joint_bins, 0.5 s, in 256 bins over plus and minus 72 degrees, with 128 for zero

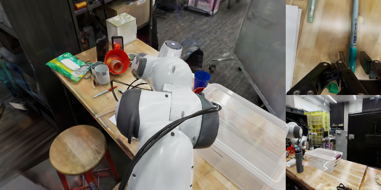R joints 34 48 7 -78 7 132 111, 554 518 17, -7 21 -97, 97 23 -2, 33. Camera 2 -9 807, 47 52 -71, 74 -68 0

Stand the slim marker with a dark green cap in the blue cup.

128 128 128 128 128 128 128 95
